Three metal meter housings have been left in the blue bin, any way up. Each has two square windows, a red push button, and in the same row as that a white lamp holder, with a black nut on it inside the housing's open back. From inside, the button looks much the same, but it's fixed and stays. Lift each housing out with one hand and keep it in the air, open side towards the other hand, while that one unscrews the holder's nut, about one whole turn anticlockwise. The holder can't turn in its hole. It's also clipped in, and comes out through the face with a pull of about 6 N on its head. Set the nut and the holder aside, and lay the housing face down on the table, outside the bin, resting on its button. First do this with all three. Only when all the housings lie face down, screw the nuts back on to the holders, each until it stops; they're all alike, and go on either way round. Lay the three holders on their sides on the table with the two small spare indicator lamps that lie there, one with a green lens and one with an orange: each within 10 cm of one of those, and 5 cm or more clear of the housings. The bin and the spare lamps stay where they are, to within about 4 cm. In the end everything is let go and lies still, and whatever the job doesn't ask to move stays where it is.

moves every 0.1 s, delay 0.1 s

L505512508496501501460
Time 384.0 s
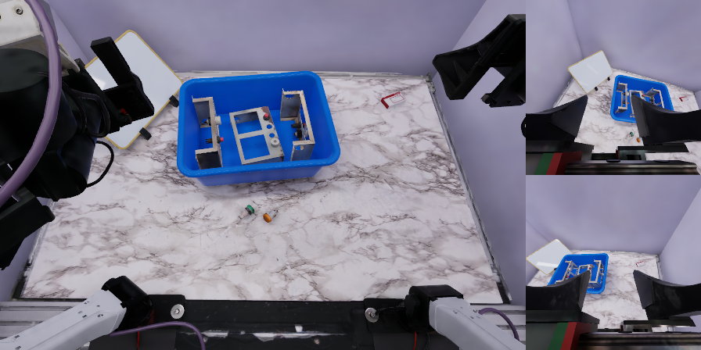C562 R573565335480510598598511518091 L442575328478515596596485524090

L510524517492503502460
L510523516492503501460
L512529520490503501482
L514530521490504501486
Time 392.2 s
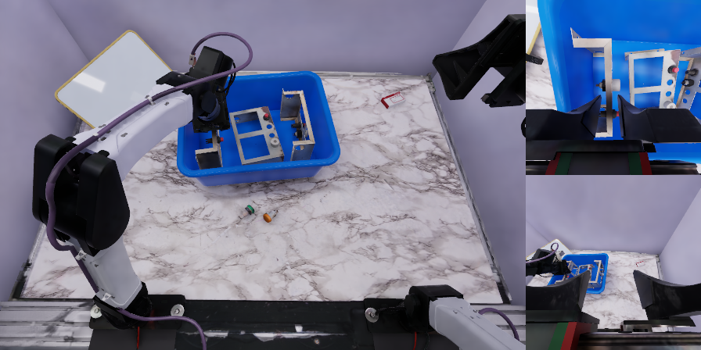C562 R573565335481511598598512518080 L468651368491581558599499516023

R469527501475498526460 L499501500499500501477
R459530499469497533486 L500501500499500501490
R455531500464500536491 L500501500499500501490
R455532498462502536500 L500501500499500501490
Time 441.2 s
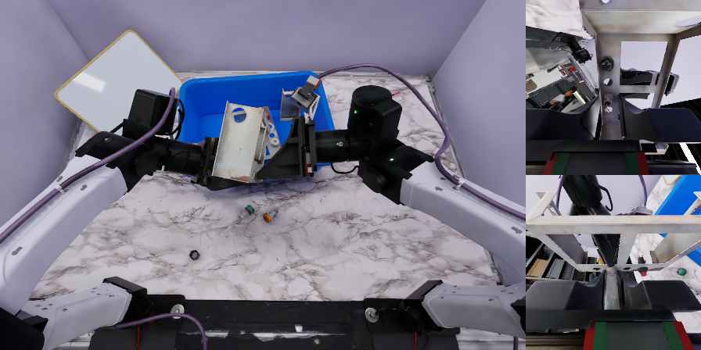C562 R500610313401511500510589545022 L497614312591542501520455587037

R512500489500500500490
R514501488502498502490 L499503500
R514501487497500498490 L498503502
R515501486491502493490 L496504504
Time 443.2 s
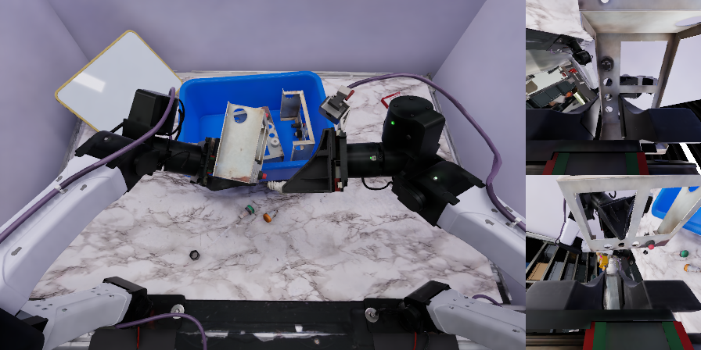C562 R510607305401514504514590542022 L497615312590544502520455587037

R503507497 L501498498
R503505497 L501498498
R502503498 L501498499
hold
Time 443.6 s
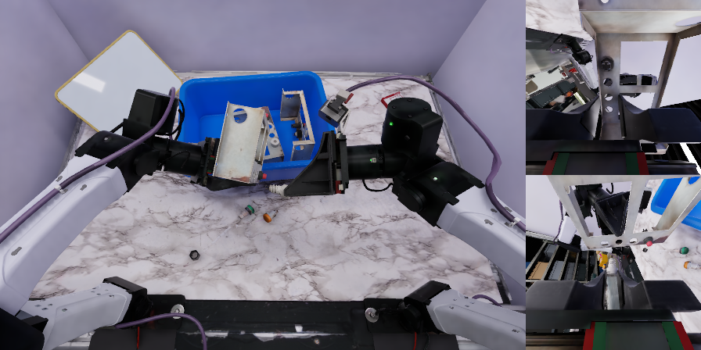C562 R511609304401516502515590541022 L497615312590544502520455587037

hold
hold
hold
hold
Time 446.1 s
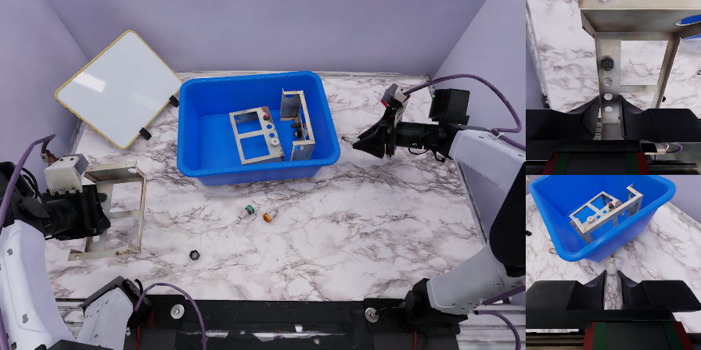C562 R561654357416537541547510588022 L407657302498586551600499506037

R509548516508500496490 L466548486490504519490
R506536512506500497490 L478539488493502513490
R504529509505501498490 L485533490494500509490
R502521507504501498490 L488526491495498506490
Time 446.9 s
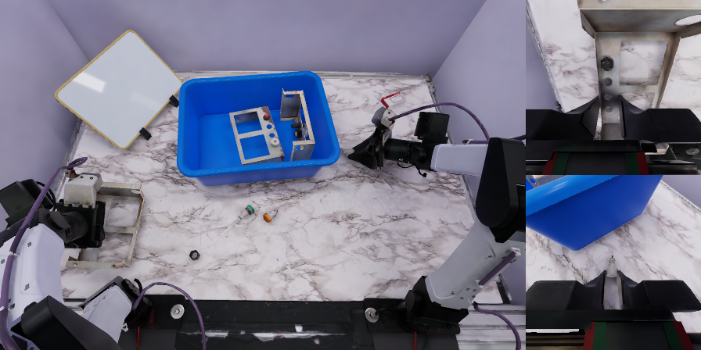C562 R563669360418537543547502588022 L399671302488586549599515499037

R501508502 L498512487494497502490
R501508501 L499512486493497501490
R500509501 L499512486493497501490
R500508501 L500511486494497501490
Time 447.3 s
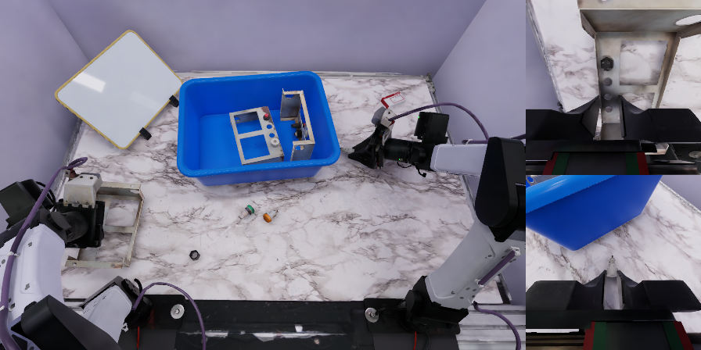C562 R563670360418537544547501588022 L398672301486587547599516500037

R500505500 L500507490495498501490
L499503494497498501490
L499501496
L500501497
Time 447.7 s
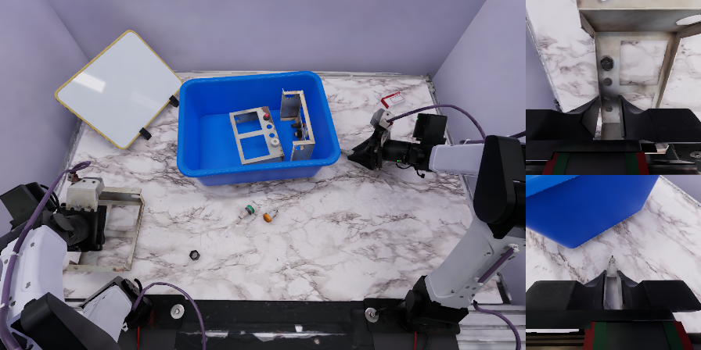C562 R564671361418538544548502588022 L398673299486588545599516500037

L500501497
L500501497
L500501497
L500501497
L501501498
L501501498
L502501499
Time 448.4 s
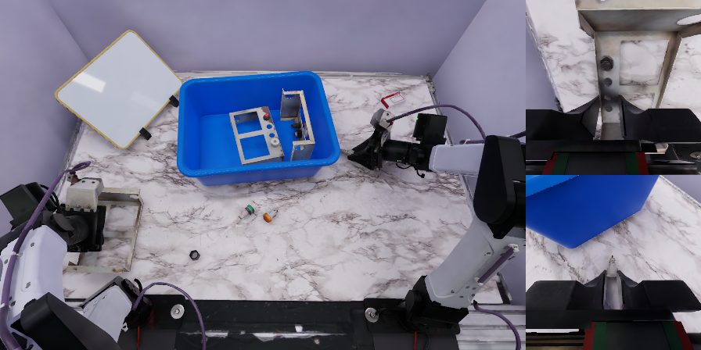C562 R564671361418538544548502588022 L398673299484588544599517501037

L502501499
L502501499
L502501499
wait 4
R500500500500500501519 L501501499500501499520
R500499500500500501519 L501500499500501499520
R500500500500500501518 L501500499500501499519
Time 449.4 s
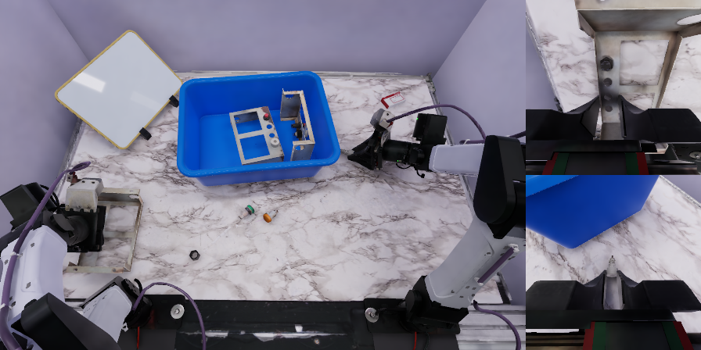C562 R564671360418538544548502588039 L398674298483589542598517502053

L501499502
L500498504
L500498504
L500498504
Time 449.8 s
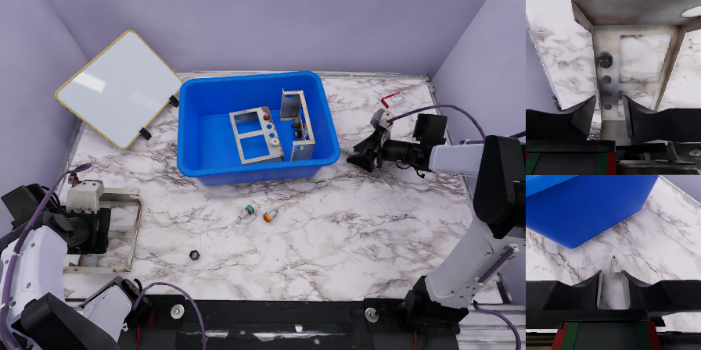C562 R564671361418537544548502588040 L398674297484589542599517502056

L500498504
L500498504
R502491497499499500500 L500493503
R505482494498499501500 L501487503
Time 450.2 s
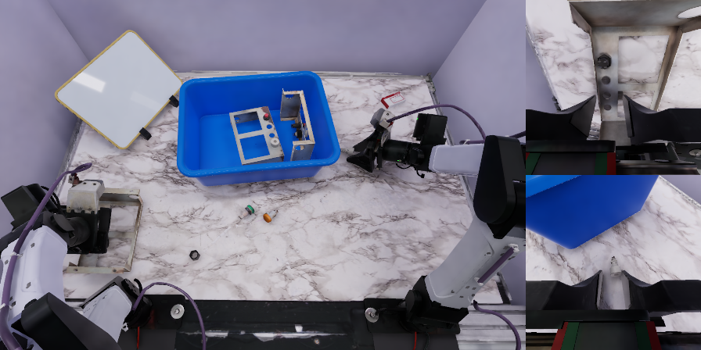C562 R564671361418537544548502588040 L398674298485589543599516501056

R506466491495500500500 L506470500500500499500
R508448491495501499500 L510454497498500498500
R499432498492505494500 L509434502500499500500
R492427504488509490500 L509425505501499501500
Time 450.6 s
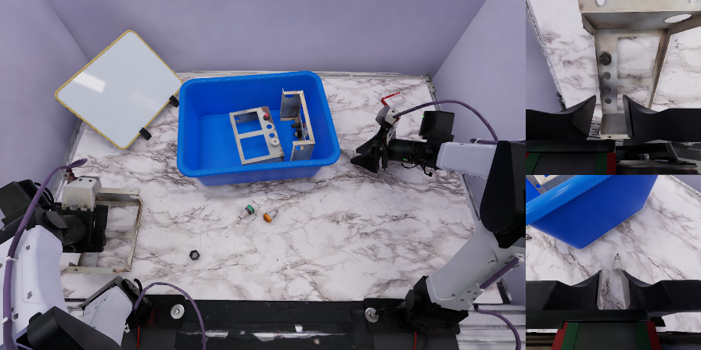C562 R565662358419540543550508586040 L399663298485588544599517500056

R485431507482515486500 L510449501
R477437506477518484500 L508473495497497498500
R473448506474526482500 L507496490495496497500
R473456507473534480500 L505501491495497498500
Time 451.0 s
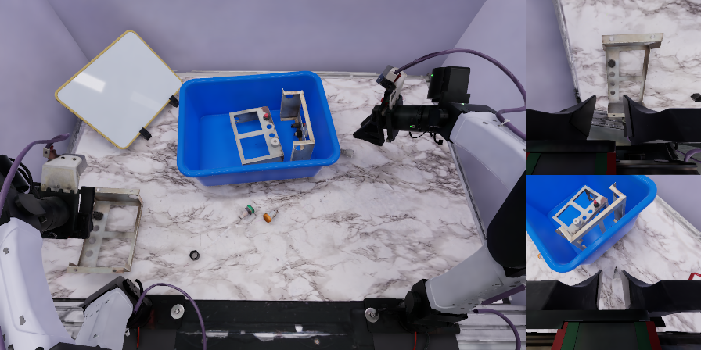C562 R558639364429554546560511579040 L401651299485588546599517500056

R471462509477541480500 L501499496497497500500
R470468513482546481500 L500498498498497501500
R468486514487547483500 L499497499
R468500513491547485500 L499497500
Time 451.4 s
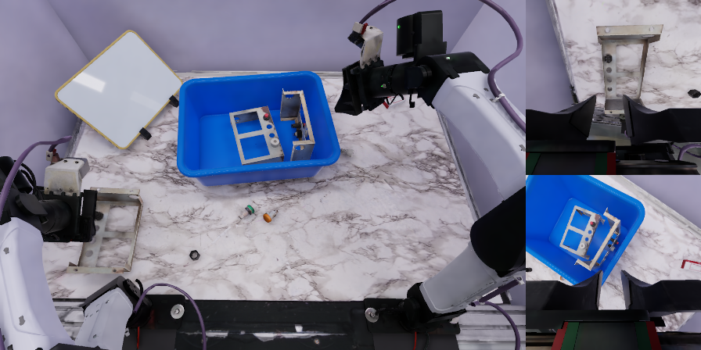C562 R543624369454569555583511555040 L402651298485589543599516501056

R473517511496541488500 L498496501
R478525512501536490500 L498496502
R488522513504530492500 L499496503
R493516516507526494500 L499498502
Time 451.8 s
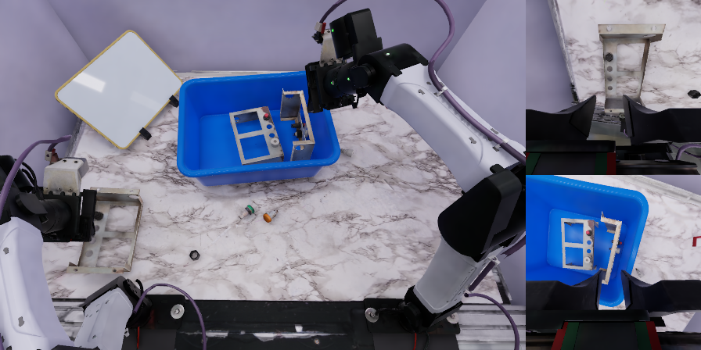C562 R531632370478577560596506528040 L401650298484589543599517502056

R499509514507519495500
R502504512506513496500
R503501509505508497500
R503500508504506497500
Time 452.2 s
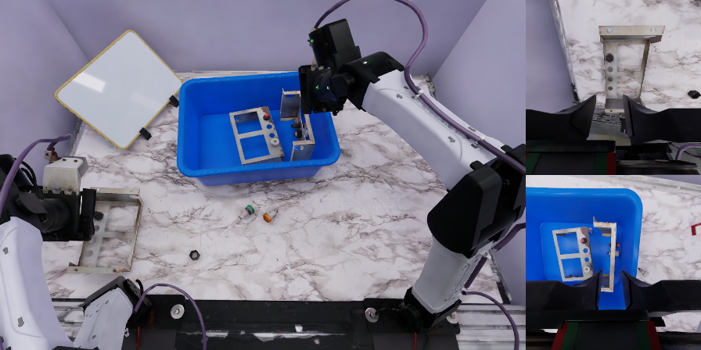C562 R531634372487576564599504515040 L401650298484589543599517502056

R502501507504504497500
R502501506503503496500
R501501505503502497500
R500501503502502497500
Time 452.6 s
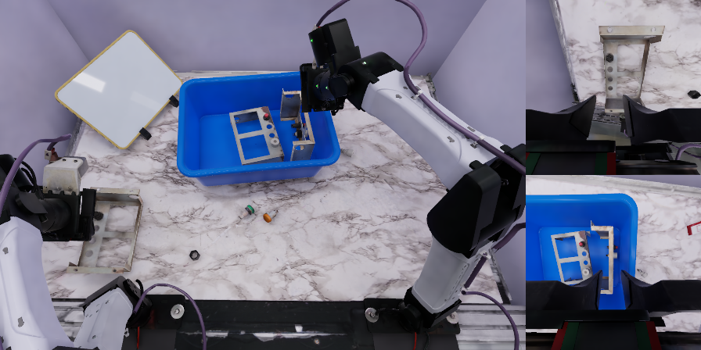C562 R531634373490574566599502512040 L401650298484589543599517502056

hold
hold
hold
hold
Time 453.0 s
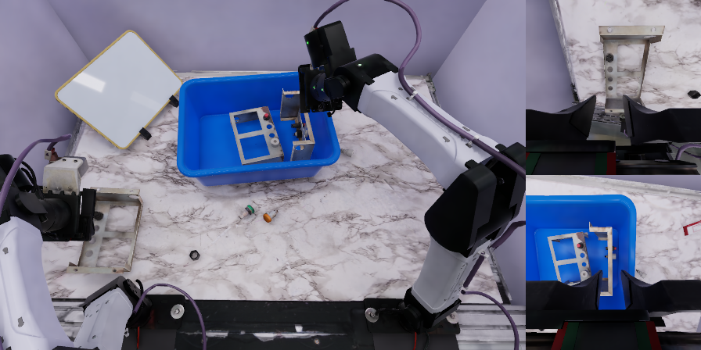C562 R531634373492574567599500511040 L401650298484589543599517502056

hold
hold
R497511500500499501494
R495520499499499501494
R494526498499499502495
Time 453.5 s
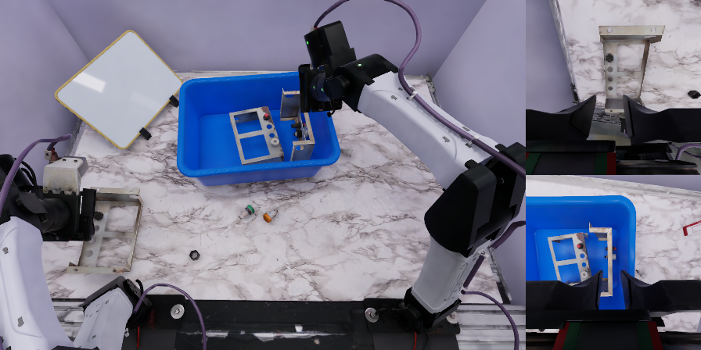C562 R531636374492573568599500511035 L401650298484589543599517502056

R495524498
R494518500
R495509501
R495505500
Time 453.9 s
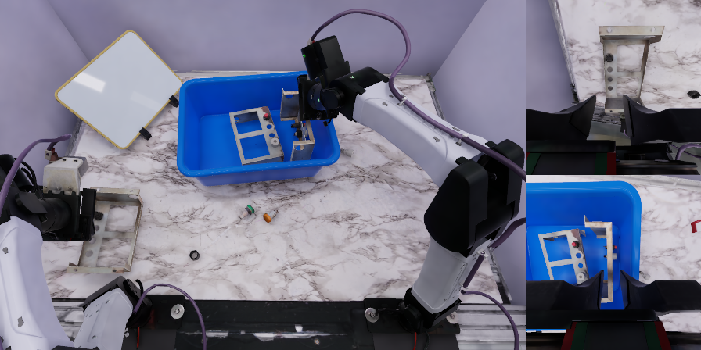C562 R531642373492574567599500511035 L401650298484589543599517502056

R496504499
R497505497
R497509497
R497514497
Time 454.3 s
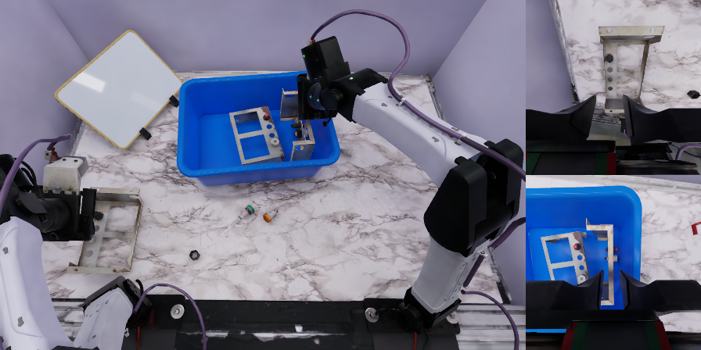C562 R531642374492573568599501511035 L401650298484589543599517502056

R497515497
R496514499
R496512499
R496511500
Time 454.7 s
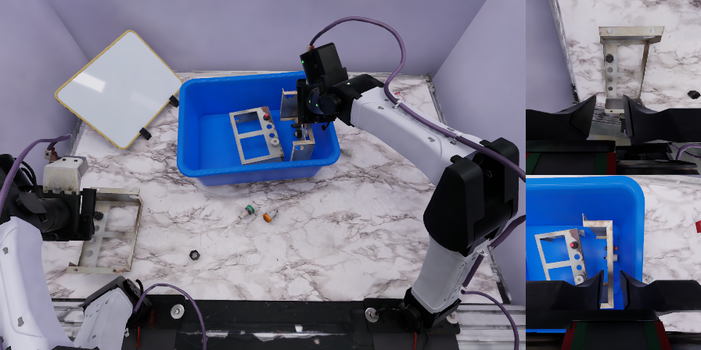C562 R531646374492574567599501511035 L401650298484589543599517502056

R497511499
R497510499
R497508499
R497506499
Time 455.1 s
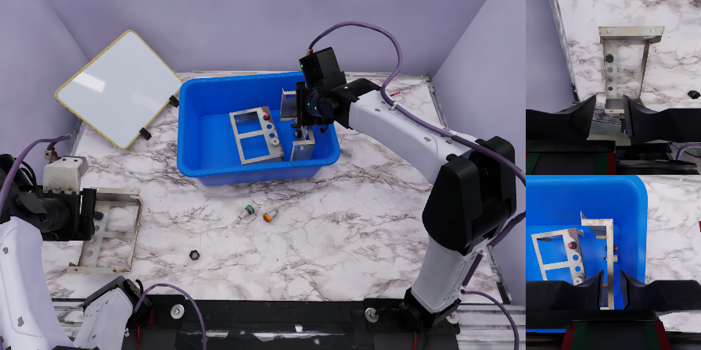C562 R530648374492573567599501511035 L401650298484589543599517502056

R497504498
R498504498
R498504497
R498504497
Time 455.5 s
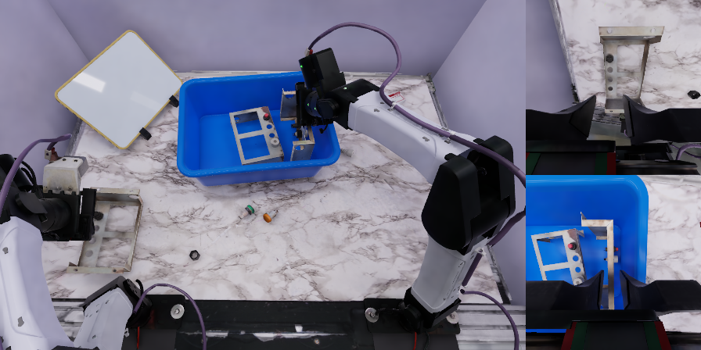C562 R530648374492573568599501511035 L401650298484589543599517502056

R498503497
R499501498
hold
hold
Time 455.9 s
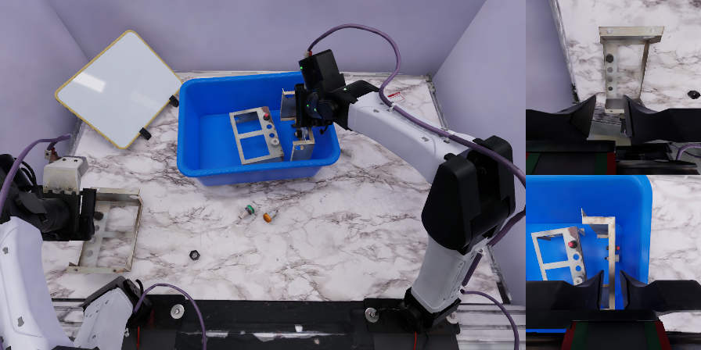C562 R530649374491574567599502512035 L401650298484589543599517502056

hold
hold
R500499500500500499466 L512492505502510502482
R500499501500501499466 L523483509504519505482
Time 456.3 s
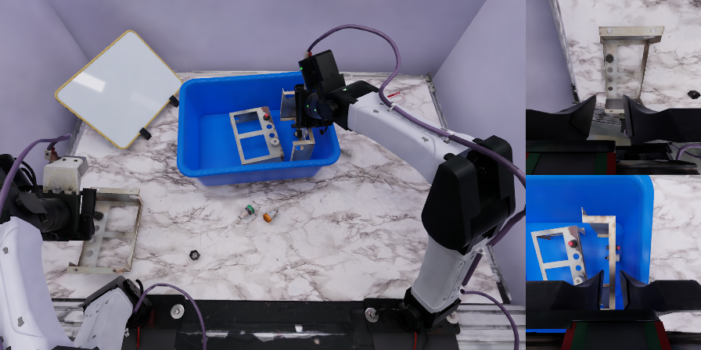C562 R530649374490574566599502512022 L401650299484589543599517501051

R500499501500501499479 L540470516508532510487
R500499501500501499490 L551460518510539512500
R500499501500500499490 L558460517511544514500
R500499501500500499490 L557464515510544516500
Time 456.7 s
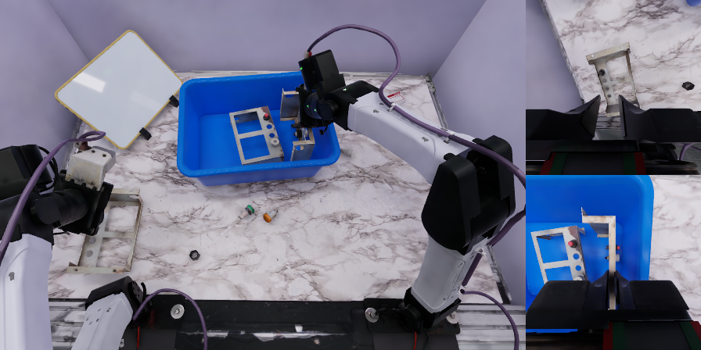C562 R530649374490574566599502512011 L417639306496580560589530466038

R502493499 L555475514510544518500
R503487498 L552480516512543519500
R505476496 L550482521516542520500
R507465494 L550482527521542520500
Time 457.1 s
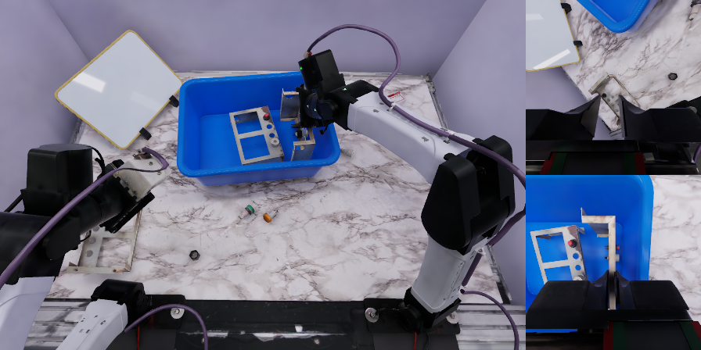C562 R530649373491575565599501512011 L438632310518573566556547432038

R508450492500500500490 L551482531525542520500
R509436491501500500490 L553485531527543519500
R508422493503500501490 L554487531528542519500
R507416493504500502490 L557486532530543518500
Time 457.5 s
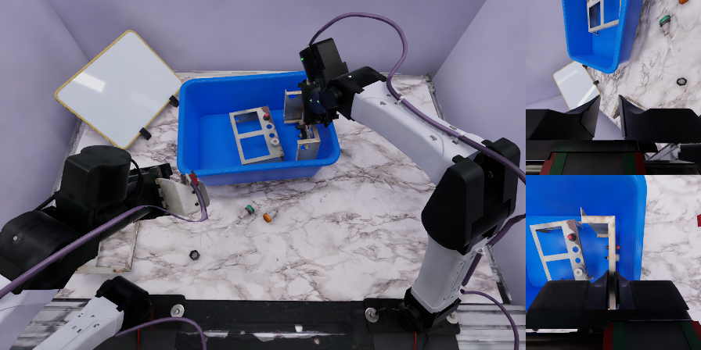C562 R531639370493578562599499512011 L455626316539562568513570429038

R509417490504500502490 L561484530531544516500
R510422488502500501490 L565483528531546513500
R505428486502498503490 L566481524531545510500
R499432485503496506490 L567481521530545508500
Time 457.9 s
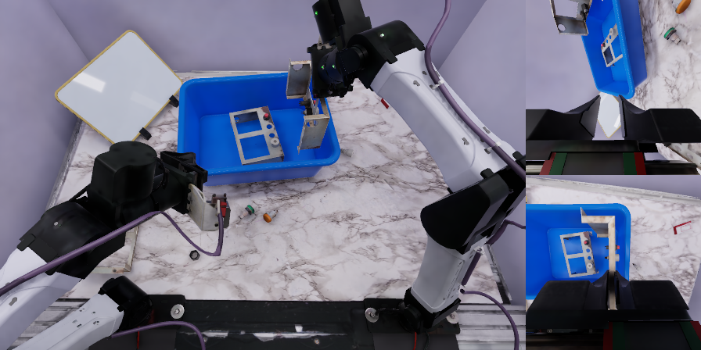C562 R532614370491574566599502512011 L473623324560552561477584452038

R488446469499488512490 L560482517528540506500
R477455453495481517490 L553484514525535505500
R469477440487476519490 L541482510521528502500
R465486432483473520490 L532482507518522501500
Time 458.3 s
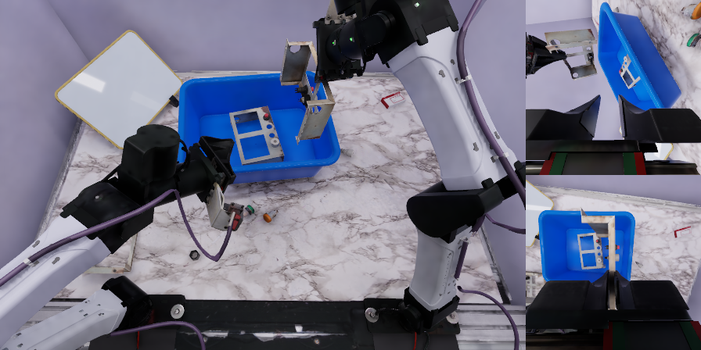C562 R527606363477577560597512522011 L489622328576546547458589480038

R469481436487475521490 L521482504513514499500
R474477441491478521490 L513481502510509498500
R479473454496482519490 L506483501507505497500
R481470465499485518490 L504487501505503498500
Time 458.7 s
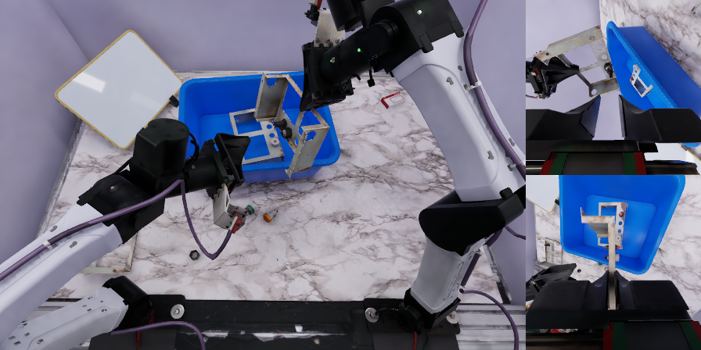C562 R520608346458582539589530535011 L494620329581542541457590493038

R484469480503489515490 L502490501503501498500
R488473489504492512490 L501491502503500498500
R492476493505495510490 L500492502
R494477494506496509490 L500494501
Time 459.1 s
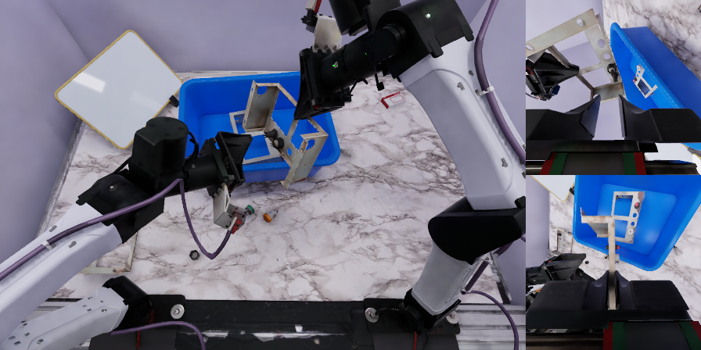C562 R517606343451580535585536538011 L494619329582540541457590496038

R494477495506496509490 L499496501
R495477495506496508490 L499498500
R496477495506496508490
R497482496505497506490
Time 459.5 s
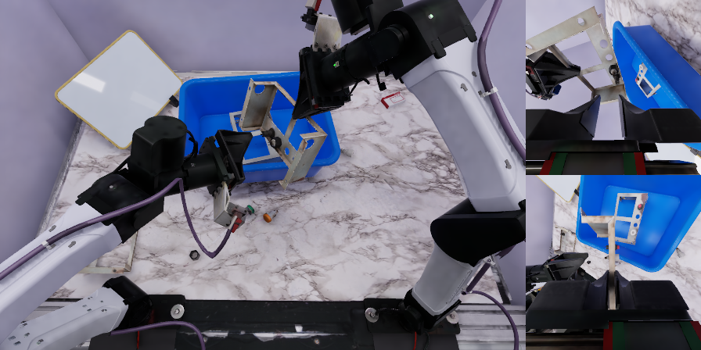C562 R516603342447577536583539541011 L494618329582540541458591496038

R498489499503498503490
hold
R500507503
R500507504
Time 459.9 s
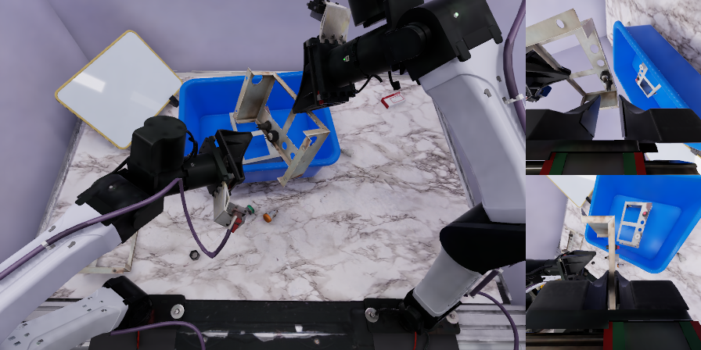C562 R516598340443573538580540544011 L494617329582539541458591497038

R500507503
R500507503
R500506503 L500502500
R500504502 L500502500
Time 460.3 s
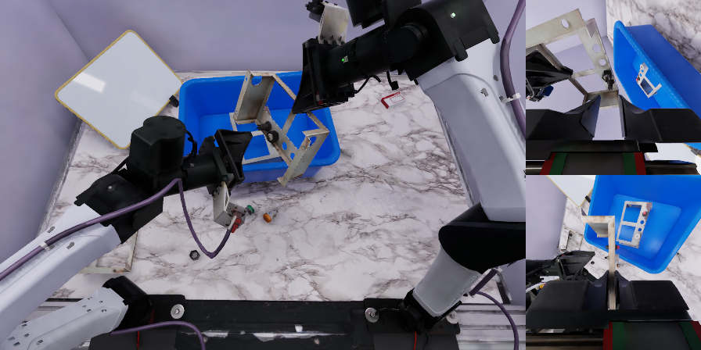C562 R516599341443573537580540544011 L494617329582539541458591497038

R501501501 L500502500
R502498500 L500502500
R502497499 L500502500
R502498499
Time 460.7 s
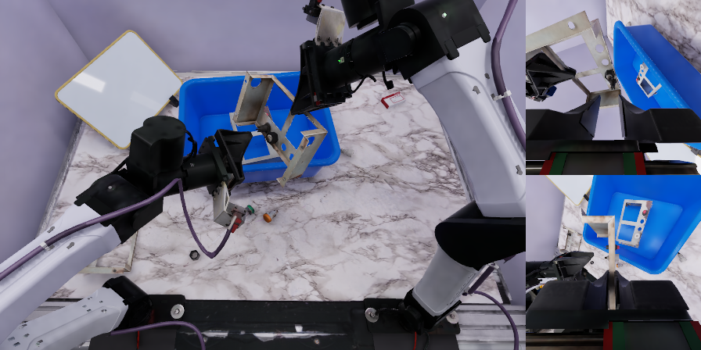C562 R515600342443574537580540544011 L494617329582539541458591497038

R502499499 L500502500
R502499500
hold
hold
